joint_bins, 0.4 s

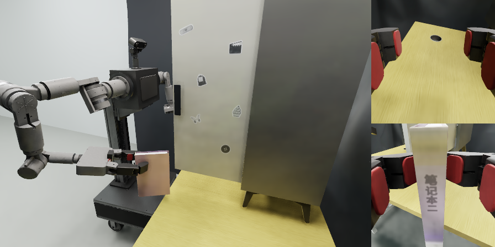R joints 20 -9 54 89 -125 -91 -11, 365 -459 225, 88 44 -19, 45 -89 -1, 16. L joints -94 -81 149 -108 53 67 -76, 765 249 191, 94 -4 -34, 0 -99 12, 106. Torso joints 578. Base. Head 0 34. Camera 755 -1133 707, -26 90 -34, 96 28 0

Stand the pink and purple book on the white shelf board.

87 202 108 139 123 81 102 14 128 128 128 128 128 128 128 255 128 128 128 127 128 128
